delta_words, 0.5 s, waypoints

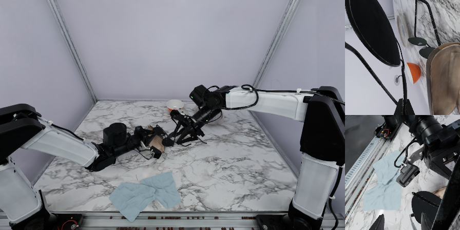R 25 396 336, -75 54 -37, -34 16 93, 42. L -76 451 410, 71 22 66, -29 96 -1, 3. Camera 571, 1 64 77, 100 -1 0

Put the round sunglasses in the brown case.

R left 38 up 2 away 70 tipnear 4 cw 14 tipleft 9 open 28 L right 0 tipaway 0 close 3
